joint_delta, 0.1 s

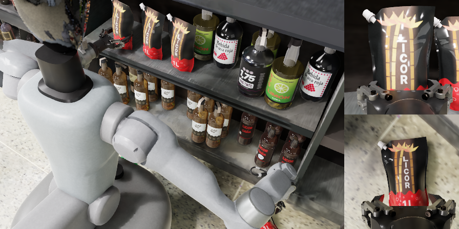R joints -50 26 -4 68 6 -35 -52, 326 -566 116, 0 1 -100, 66 -76 0, 96. L joints -3 -8 65 -118 -67 -28 -30, 574 276 581, 98 -22 4, -22 -98 -1, 96. Camera -429 -575 1427, 58 35 -73, 52 -86 0

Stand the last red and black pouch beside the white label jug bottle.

R500500500500500500500501 L502502502500499501501501
